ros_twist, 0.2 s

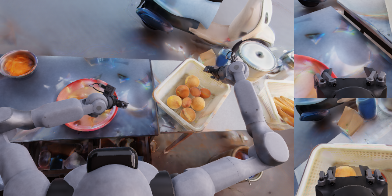R 619 -568 264, 57 -6 -82, -51 -80 -30, 61. L 518 -57 117, 46 -44 -77, -60 -80 10, 82. Camera -6 0 1096, 47 -18 -86, -10 -98 16

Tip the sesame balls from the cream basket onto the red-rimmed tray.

right_twist: {linear: {x: -0.020, y: -0.058, z: -0.004}, angular: {x: 0.02, y: 0.14, z: -0.01}}
right_gripper: {position: 0.060}
left_twist: {linear: {x: -0.008, y: -0.058, z: 0.124}, angular: {x: -0.16, y: 0.16, z: -0.06}}
left_gripper: {position: 0.076}
